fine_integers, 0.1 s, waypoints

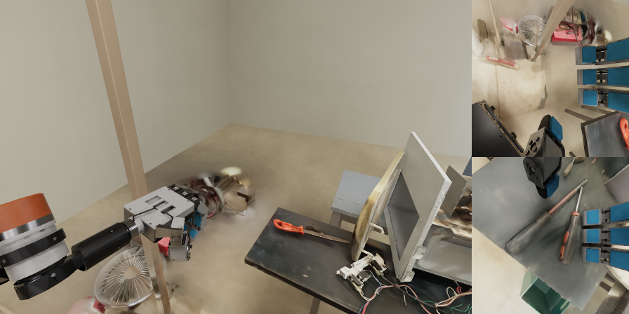R 322 -753 28, -17 4 -98, -92 35 17, 59, tips -100 -57 141, -113 -131 143, -86 -148 140, -58 -163 136. L 534 129 114, 5 9 -99, 100 -2 5, 40, tips -100 64 136, -101 119 137, -73 132 134, -43 141 126. Base. Camera 117 0 562, 90 1 -43, 1 -100 1
32205,-75323,2831,17121,-24827,-1917,5920,-9982,-5696,14111,-11291,-13119,14280,-8595,-14761,13982,-5831,-16260,13642,53388,12941,11401,-22220,-21755,-1547,4005,-10025,6423,13643,-10130,11884,13683,-7343,13242,13444,-4309,14077,12645,0,0,0

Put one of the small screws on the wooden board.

32604,-75318,2831,17317,-24719,-1878,6072,-9982,-5696,14111,-11288,-13115,14280,-8594,-14758,13982,-5832,-16262,13643,53345,12912,11485,-22223,-21717,-1522,4092,-9990,6468,13616,-10123,11872,13677,-7296,13162,13405,-4284,14029,12615,0,0,-2
